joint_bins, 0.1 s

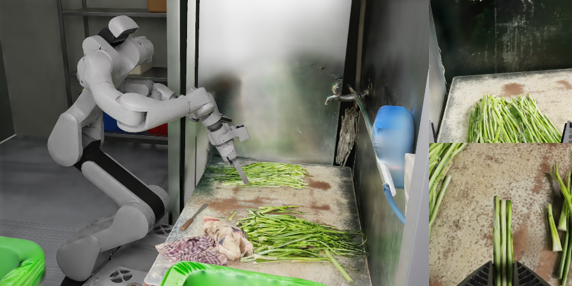R joints 19 -45 -82 -114 124 -43 -61, 520 -15 92, 40 22 -89, 48 -88 1, 17. L joints 127 -4 -9 -164 -5 16 -6, 344 267 205, 94 2 -34, 1 -100 -2, 118. Camera 978 -1605 840, -32 88 -34, 94 34 0

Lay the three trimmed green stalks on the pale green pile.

136 135 115 129 130 140 128 23 128 128 128 128 128 128 128 252
